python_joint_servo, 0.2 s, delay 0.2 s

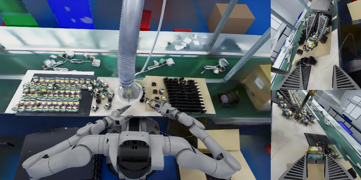R joints -130 -65 13 -123 11 10 20, 432 -141 93, 61 69 -39, 76 -36 55, 43. L joints 139 65 -8 -151 11 14 -12, 347 32 113, 59 -67 -45, -70 -16 -69, 74. Camera -191 9 1245, 54 -1 -84, 1 -100 2
right.servo_j([-2.273, -1.126, 0.225, -2.147, 0.197, 0.174, 0.351])
right.gripper.move(0.043)
left.servo_j([2.432, 1.141, -0.140, -2.637, 0.199, 0.236, -0.213])
left.gripper.move(0.074)

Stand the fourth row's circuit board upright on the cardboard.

right.servo_j([-2.089, -1.089, 0.128, -2.151, 0.438, -0.087, 0.310])
right.gripper.move(0.037)
left.servo_j([2.620, 0.985, -0.301, -2.665, 0.087, 0.226, -0.243])
left.gripper.move(0.085)
